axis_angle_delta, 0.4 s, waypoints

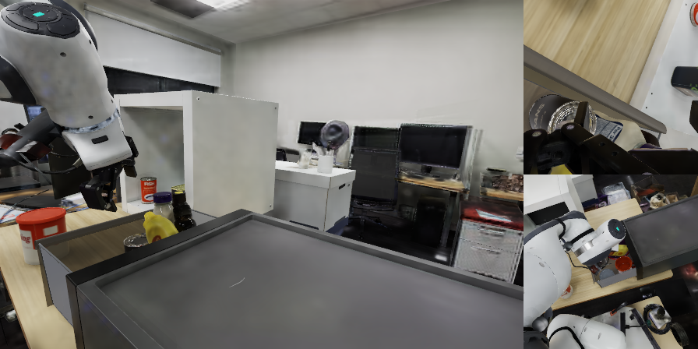R 399 -55 185, 43 44 -79, 70 39 60, 88. Camera 136 -599 350, 81 55 -21, 57 -82 4

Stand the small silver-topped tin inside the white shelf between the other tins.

position: -1.7 -5.0 -7.5; rotation: -0.90 0.24 -0.38 16.1; gripper: 8.8
